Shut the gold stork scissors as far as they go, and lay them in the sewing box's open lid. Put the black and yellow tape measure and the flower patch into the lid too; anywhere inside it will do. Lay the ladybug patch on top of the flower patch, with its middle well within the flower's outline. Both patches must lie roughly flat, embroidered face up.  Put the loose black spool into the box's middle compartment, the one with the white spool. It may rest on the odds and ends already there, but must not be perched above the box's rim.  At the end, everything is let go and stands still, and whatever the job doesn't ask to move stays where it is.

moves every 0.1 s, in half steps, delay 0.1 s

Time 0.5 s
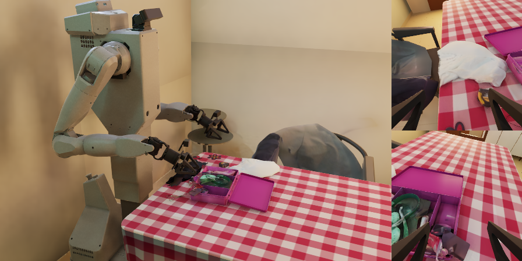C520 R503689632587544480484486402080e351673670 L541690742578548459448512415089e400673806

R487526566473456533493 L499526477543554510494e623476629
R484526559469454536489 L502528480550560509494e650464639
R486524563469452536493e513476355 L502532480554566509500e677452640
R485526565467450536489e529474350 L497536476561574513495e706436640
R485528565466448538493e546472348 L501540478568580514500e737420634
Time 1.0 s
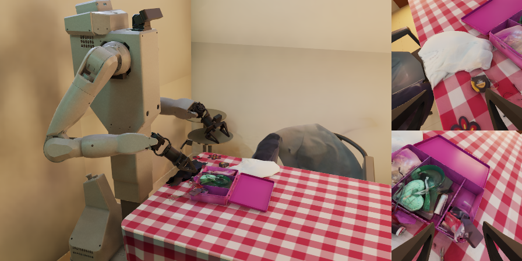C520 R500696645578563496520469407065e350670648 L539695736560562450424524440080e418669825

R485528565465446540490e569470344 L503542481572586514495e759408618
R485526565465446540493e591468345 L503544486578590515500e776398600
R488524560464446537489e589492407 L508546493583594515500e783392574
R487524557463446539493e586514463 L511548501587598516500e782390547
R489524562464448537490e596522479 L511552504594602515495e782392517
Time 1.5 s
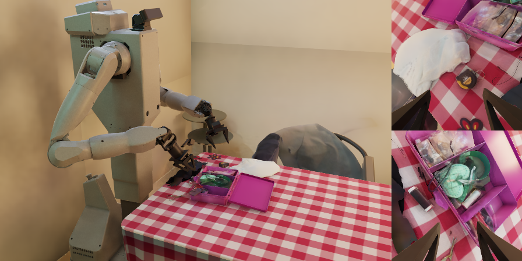C520 R496702660557582505561462430049e363666624 L536700727537577448407529477074e444663836

R489528571465448540493e612518474 L511556508601610516495e782398487
R493526571467450539490e622512468 L513558514607614517494e776404461
R497522560467452536494e627510471 L517560519611620517500e773410437
R498518554469456531493e615512485 L521558525612618516500e759414425
R498518549473460529500e599514502 L526556532613616514500e747418414
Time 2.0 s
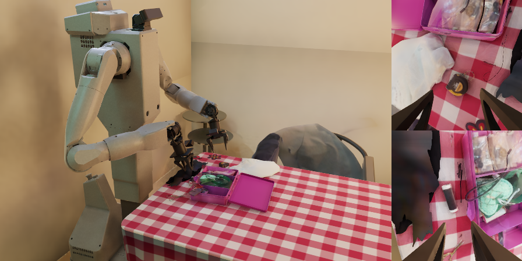C520 R492708672532595502587471461034e380669620 L533704720518588456404526513066e465658836

R504510539481470519500e567518518 L531548540606606510500e726420416
R513500523489484508500 L537540545600594509500e705422420
R505498512496494503500 L542532552590582506500e679428431
R499500506e498506512 L546522554579568502500e652434442
Re491506513 L548512554568554501500e627442451
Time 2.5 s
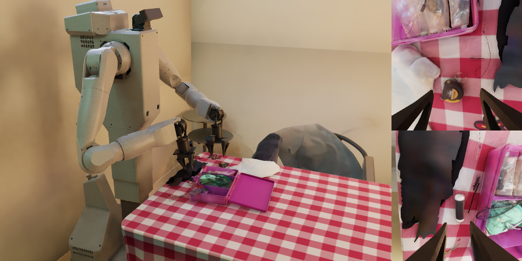C520 R493710678520598496596479480032e393672621 L530710718502596474412515545066e482654830

R496504507 L548504549556542498500e601450461
R493504510 L547498539541530495500e577460471
R494502506 L540494526525518496500e552472480
R498502504 L531490510512508495500e528484490
R498502504 L516494500
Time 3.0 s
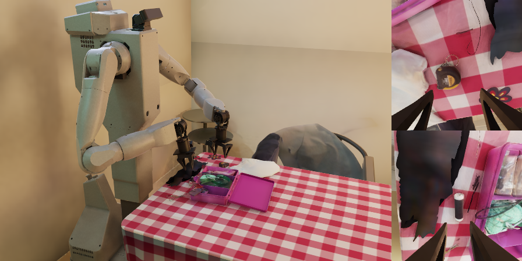C520 R493710678521598495596479480032e392672622 L534712724499600500424500564066e495648825

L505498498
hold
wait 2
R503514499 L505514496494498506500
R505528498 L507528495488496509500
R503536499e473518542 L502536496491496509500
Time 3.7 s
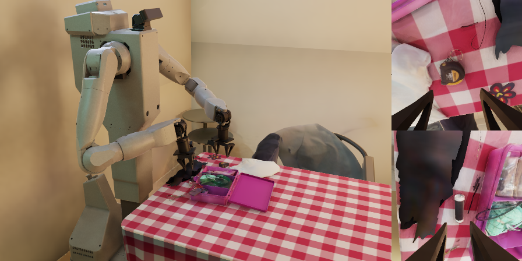C520 R493711678521598495596479480032e391673624 L537713724499600498423500564066e496648824

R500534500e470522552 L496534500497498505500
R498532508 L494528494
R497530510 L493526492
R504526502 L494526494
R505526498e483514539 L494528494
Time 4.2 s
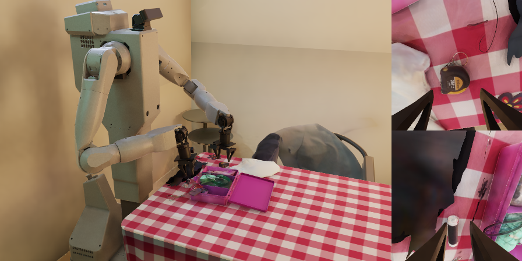C520 R494719678520598495596479480032e387676631 L538719724497600495422500563066e494650824

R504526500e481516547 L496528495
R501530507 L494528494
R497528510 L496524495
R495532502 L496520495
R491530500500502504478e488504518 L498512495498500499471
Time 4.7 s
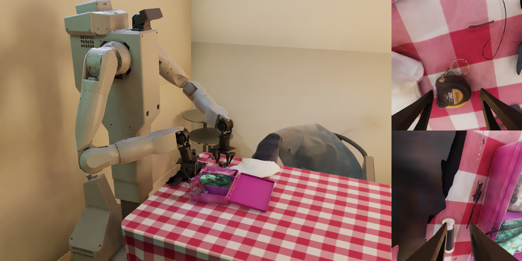C520 R497721678523597495595476480032e386678637 L537725724496600495422500563066e493652822

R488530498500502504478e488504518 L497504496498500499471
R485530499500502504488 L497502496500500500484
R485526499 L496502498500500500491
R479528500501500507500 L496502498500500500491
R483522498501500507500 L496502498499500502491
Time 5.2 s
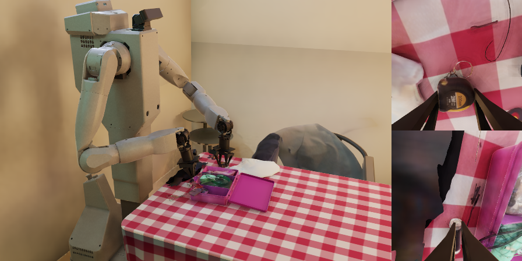C520 R498721678524597496595475479008e385679640 L538726723496600495422501563047e492652822

R483524498501500507500
R486522497499500506500
R486522497499500506500
R486524497499500506500
R486522497499500506500
R486522497499500506500
R486522497499500506500
R486522497499500506500
R486522497499500506500
R486524497499500506500
R486524497499500506500
R486522497499500506500
R486522497499500506500
R488510498499500506500
R491496500499500506500
R489486499498502504500
R496476495496502495500e487502511
R485472485487506482516e452498517
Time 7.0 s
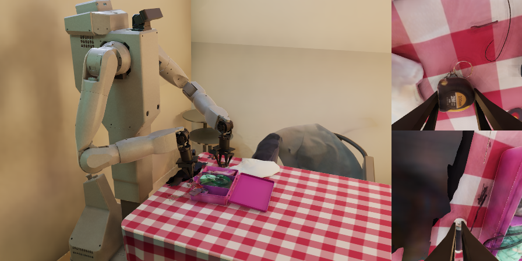C520 R496721678521598494595478480008e384679640 L538726723496600495422500562047e492653822

R469474485483510473516
R464490494488508480516
R469504494491504488508e438496539
R493514487492504493505e461504551
R503520495
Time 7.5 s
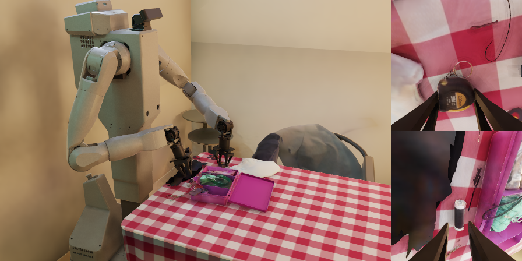C520 R492716674538591481589459479028e372678644 L538726723496600495422500562047e492653822

R499518511
R502506501e498502512
Re497502510
hold
hold
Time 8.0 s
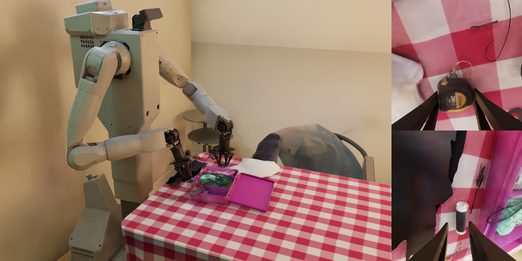C520 R492719675537591481589459478028e370678650 L538726723496600495422500562047e492653822

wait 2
R509506496500502500500
R516514491500506500500
R517522489e504508539
R517522493e500508541
R508522502
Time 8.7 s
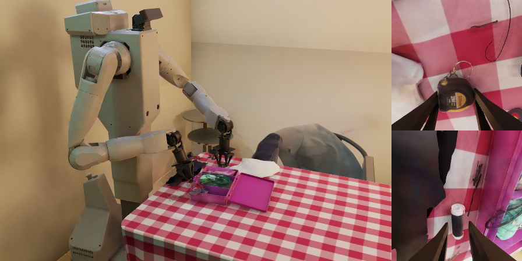C520 R495721672537590480588458476028e371679652 L538726723496600495422500562047e492653822

R501524507
R499514502502500501481
R499508502502500501481e498502512
R494508503503500504488e498502512
R492510507503500504493
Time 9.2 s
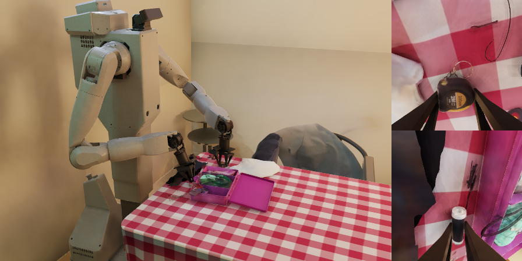C520 R497723672539590479587457476017e371680656 L538726723496600495422500562047e492653822

R491510504502500505493
R491510504502500505493
R492510502
R493508501
R495508502
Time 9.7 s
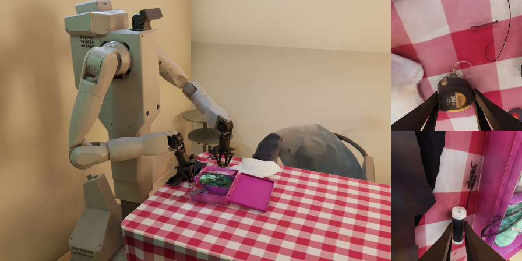C520 R497723672539590480587457475017e372680657 L538726723496600495422500562047e492653822

R495508502
R495506502
R495506502
R495508502
R495506502
R495506502
R495506502
R495506502
R495506502
R495506502
R490504497502496508490
R483502493503494515490
R478500486505492523490
R477498480505492528490
R478498477505492528490
R482500474503492524490
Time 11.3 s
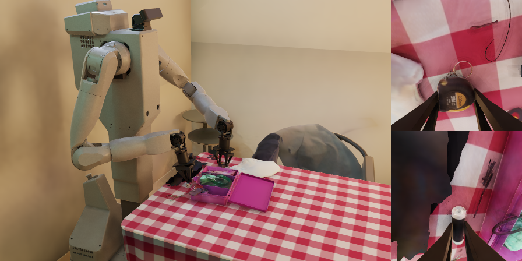C520 R493723672523596487594475479016e375680653 L538726723496600495422500562047e492653822

R488500475502494517490
R494500478500496512490
R498500483499498506490
R502500488
R504500489
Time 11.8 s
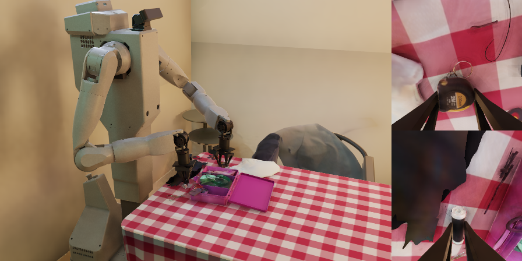C520 R490723669511599491598488483016e379680649 L538726723496600495422500562047e492653822

R503500490
R503500490
R503502490
R503500490
R503500490
R502500492
R502500492
R503500490
R503500490
R502500492
R502502492
R501500494496500498514
R501498498496500498508
R502502496496500498511
R506498501500500496505
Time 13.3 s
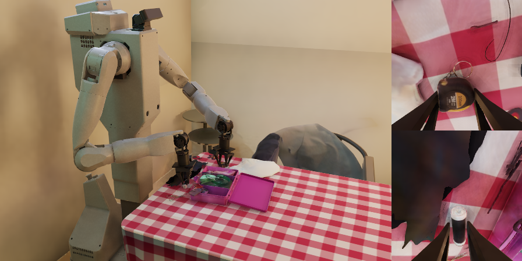C520 R489724668509599490598489482024e379680649 L538726723496600495422500562047e492653822

R511498501
R511502501
R510498503500500496482e505498491
R510494503500500496482e505498491
R513492500498500495488
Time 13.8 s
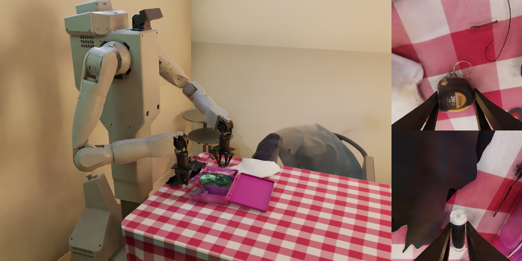C520 R488726668508599490598490483020e379680649 L538726723496600495422500562047e492653822

R515494501498500495491
R515494501499500493491
R515494501499500493491
R513494500499500493490
R513494500499500493490
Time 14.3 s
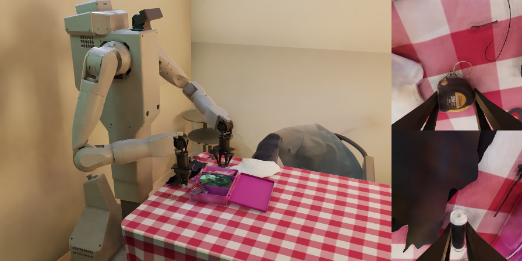C520 R488726668508599490598491483019e379680648 L538726723496600495422500562047e492653822

R513494500499500493490
R512492500
R512492500
R504494500
R504494502
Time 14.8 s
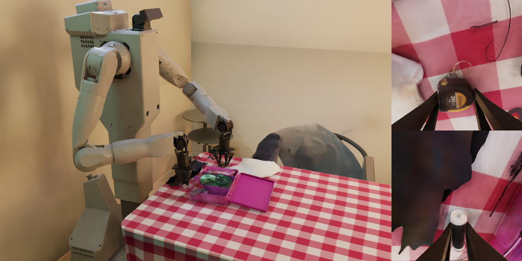C520 R489726668511599489598488483019e379680648 L538726723496600495422500562047e492652822

hold
hold
R499476502499494502490 L502470501
R495454504499486502490 L504440502
R500420504498478499490 L521408491501502503490
R500402500497472501490 L551388478503500499490
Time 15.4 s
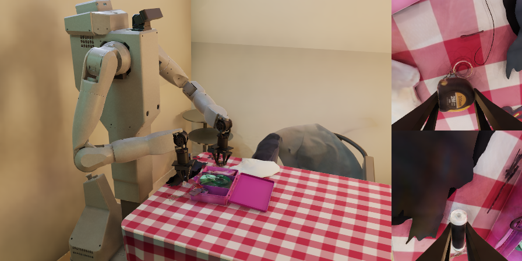C520 R488720669510599490599489488019e381679645 L534722723492600496423497563047e493652821

R525424488497460501490e550486429 L588412439500498496490
R550454475497450501490e566480416 L604450406499498497490
R567482452495446502490 L603480385499500502490
R574492444493448501490 L593488384502502505490e573484367
R573496453495450502490 L599482385e572472364
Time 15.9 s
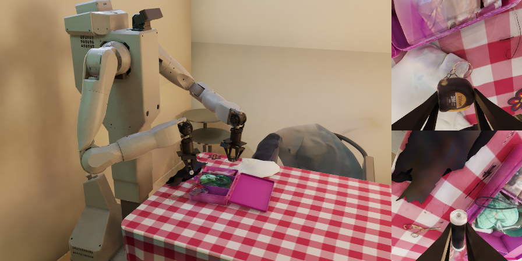C520 R497707666511599494596491528019e392676631 L550712707489599497423493563047e505650804

R570498459495450504490e580460420 L612472381500500500490e569462356
R573496458495448504490e583450415 L622468375500498500490e560458339
R580494446494442503490e585444414 L616468370499500502490e552450325
R589492437492438502490e588442423 L609480370500500504490e539444312
R591490438494438503490e587440431 L607492371502500505490e526434289
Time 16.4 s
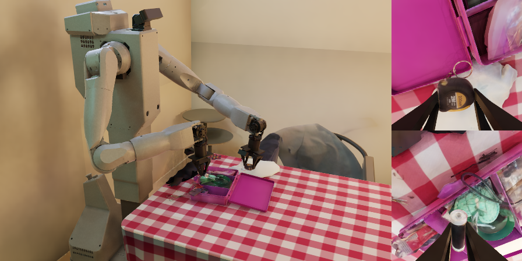C520 R511708660510599496576495565019e408668617 L569712684485599498423489563047e516645774

R585492444494438503490e582442442 L578522399e507450319
R581496448496440503490e577440446 L551548423e490466347
R565502456495450502490e564444453 L529550447e486480388
R551506461495460502490e552450460 L511548472e485492428
R529510472496474503490 L500524491
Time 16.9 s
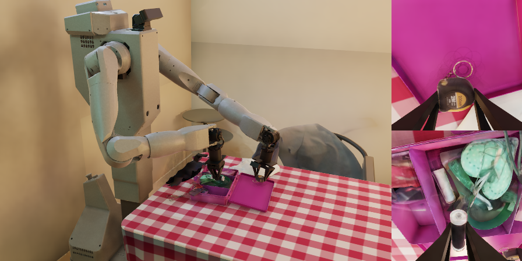C520 R527709651509600498539498592019e424657605 L579721670483598499423487563047e517640747

R516510484497484501490 L508502502
R503510495500492500490e512472477 L511498506500500500514
R496508500e513468473 L511496508501500498514
R504494489 L510496507501500498511
R513484480 L512492507
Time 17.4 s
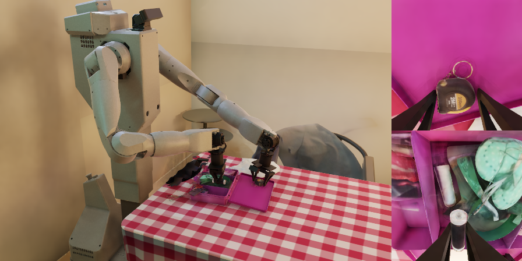C520 R528713651507600499528499596019e428651600 L578724668481598498424487563058e515640743

R507492492 L512492507
L510492503
L507494504
L507494504
L507496504
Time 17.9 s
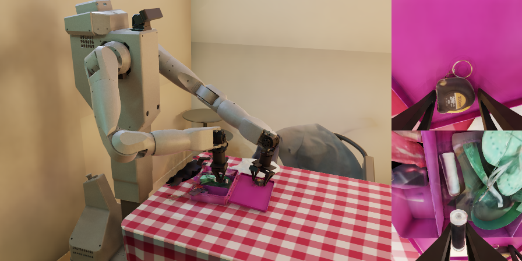C520 R530711649509600498529499596019e429649600 L578724669481598499424486563059e515640743

L504498502
hold
hold
hold
R497512494 L504482500499502497500
R492524489 L506464501499506497500
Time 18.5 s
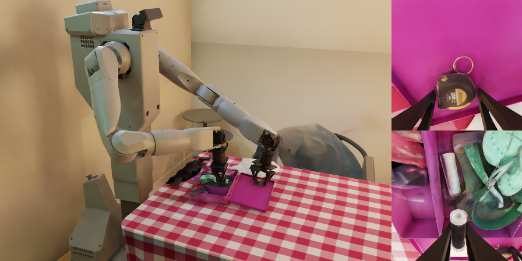C520 R530711649509600498529499596019e429649599 L579723669482598499424487564059e516639745

R496532491 L500448521499512497500
R499534493e512484491 L494440540498514495500
R508530498e522480489 L476464569498512495505
R519520494 L462496591500510496505
R527512488 L446518598504510497506
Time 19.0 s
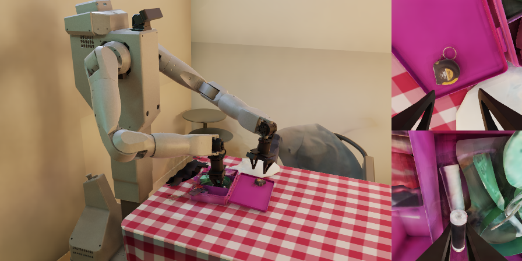C520 R528720648508600499528499596019e429648598 L577710674487599497431493572062e519639761

R516522495 L442522598504510500500
R509520505e520488497 L446512591501510498505e493502617
R503518506e520482493 L449506586499510497500e494492615
R504504500500498500514 L452498588499508497505
R512492495499500497506 L451502594499508497500
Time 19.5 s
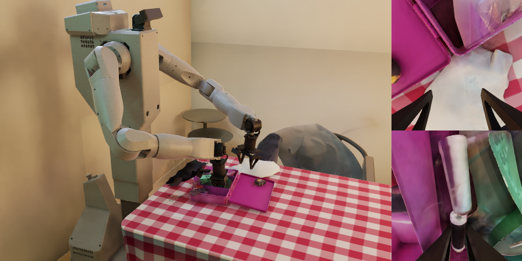C520 R530725647508600498528500596019e432646598 L563713695489599501438492578069e517642788

R501462498 L449506590499510497505
R491434500e503464470 L444508590501510498500
R469398494e485446448 L445506588501510498505
R459374482 L445504588499510497500
R421392478500482496514 L444506590499512497505
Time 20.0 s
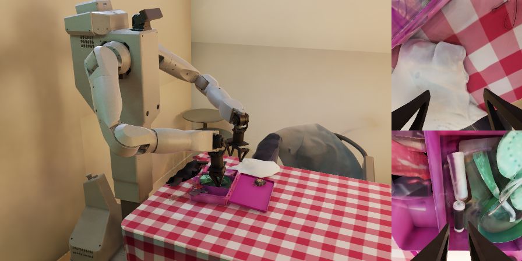C520 R526712647508600498529500596025e430640592 L552712715492600500444495583076e512639812

R395418475500464496514 L445506593502512496500
R367450469500454496524e388422425 L446506591502510496505
R346470469499450497517e370416429 L445504588501510498500
R331488467499446497525e355410437 L446504587501510498505
R320496463500444496517e342402443 L449506586501510498500
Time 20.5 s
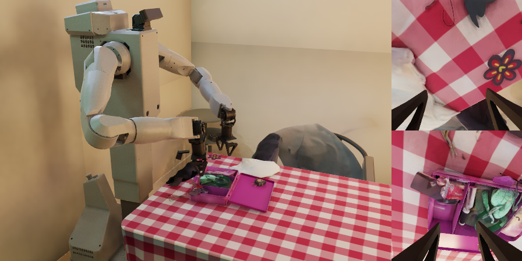C520 R506697642513599501504499600054e412626578 L539712735496600500453498588083e503632833

R312524464500438496525e341402454 L451504578501510498500
R303548465499432497517e342400464 L453504574501508498500
R326578472500444500510e377428479 L461512559501508498500
R358598477499458502500e414458490 L469520549501510498500
R402592488500474504500e455484498 L478524527501508498500
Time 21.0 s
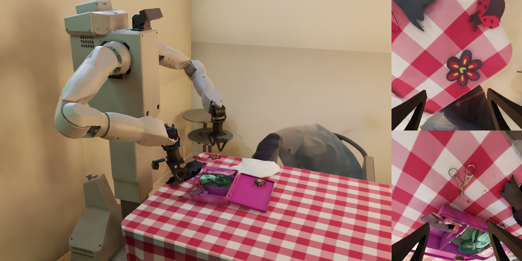C520 R480704638518598506471500596081e391614572 L530713751499600501460499592085e495624847

R447574496500486504500e487504502 L485524515500506500500
R491534500 L494514503
R514502503 L496506500
R511494504 L497502501
R507496504 L497502501
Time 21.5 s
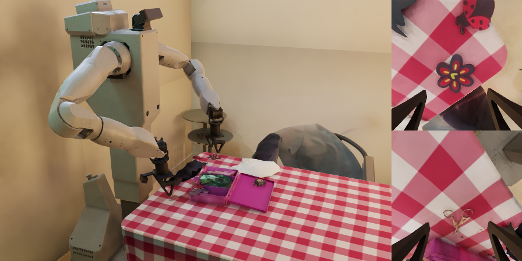C520 R468717636513599506462499593081e386613572 L528716754499600501464499593085e493624849

R507498504 L496502500
R505498503 L496504500
R505498503 L497502501
R504498502
hold
hold
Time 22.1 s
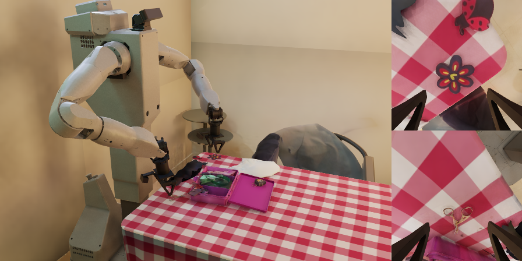C520 R469716636514599507462499592081e386613572 L527716754499600501464499593085e493624849

hold
R505516503500498500500 L496518500
R511532506500494500500 L494536499500502500500
R511538508 L492544498
R505538507 L492540498
R499534506 L496532498
R498532504 L500528500
